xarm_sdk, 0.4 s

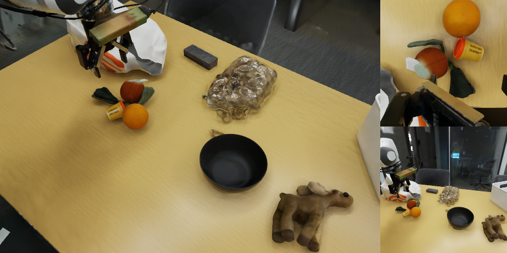R 538 149 169, 4 -4 -100, -99 10 -4, 84. Camera 138 -466 735, 51 42 -75, 65 -76 1
arm.set_servo_cartesian([538.4, 148.9, 169.1, -177.6, -2.0, -95.7])
arm.set_gripper_position(811)

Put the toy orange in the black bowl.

arm.set_servo_cartesian([531.4, 104.9, 153.9, -179.1, 0.3, -94.2])
arm.set_gripper_position(807)
